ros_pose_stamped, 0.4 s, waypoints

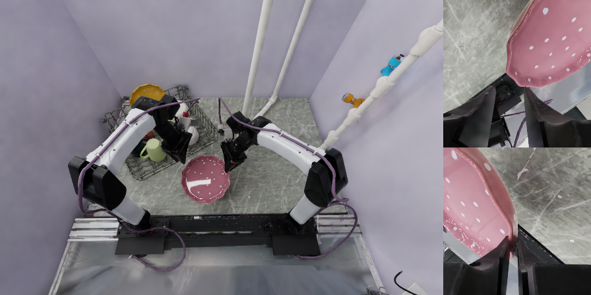R 202 -36 153, -9 49 -87, 43 -76 -48, 8. L 221 147 204, -8 -37 -93, -47 -80 36, 33. Camera -123 6 855, 52 -2 -86, -1 -100 2
right_pose: {position: {x: 0.2022, y: -0.0356, z: 0.1534}, orientation: {x: -0.939, y: -0.227, z: -0.012, w: 0.258}}
right_gripper: {position: 0.0077}
left_pose: {position: {x: 0.2210, y: 0.1472, z: 0.2036}, orientation: {x: 0.949, y: -0.248, z: 0.006, w: 0.193}}
left_gripper: {position: 0.0334}

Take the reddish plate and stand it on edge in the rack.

right_pose: {position: {x: 0.2031, y: -0.0356, z: 0.1504}, orientation: {x: -0.940, y: -0.225, z: -0.010, w: 0.256}}
right_gripper: {position: 0.0000}
left_pose: {position: {x: 0.2106, y: 0.1455, z: 0.2045}, orientation: {x: 0.947, y: -0.248, z: -0.010, w: 0.202}}
left_gripper: {position: 0.0322}
